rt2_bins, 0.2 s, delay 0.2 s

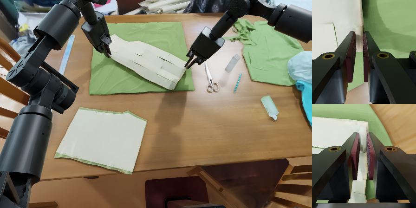R 621 -11 50, 16 23 -96, -54 -80 -28, 8. L 706 379 51, 14 -6 -99, -79 60 -15, 8. Camera 74 215 755, 44 -7 -90, -7 -100 4

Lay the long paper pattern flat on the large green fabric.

0 128 129 126 128 128 127 248 129 128 126 128 128 128 250
